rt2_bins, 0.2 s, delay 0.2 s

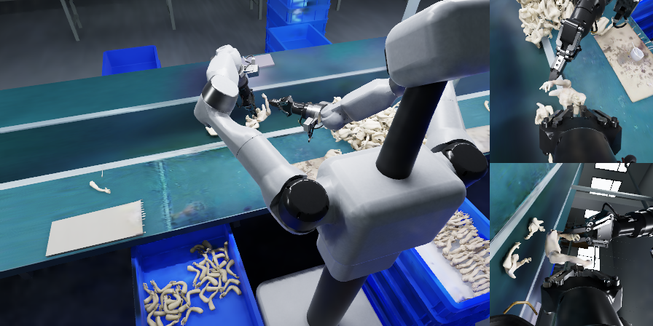R 693 37 220, 74 67 -8, -7 20 98, 0. L 667 95 180, 4 -39 -92, -92 34 -19, 12. Camera -370 440 981, 68 -19 -71, -28 -96 0

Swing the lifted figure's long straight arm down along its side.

0 115 135 122 128 128 128 255 128 128 128 128 128 128 255
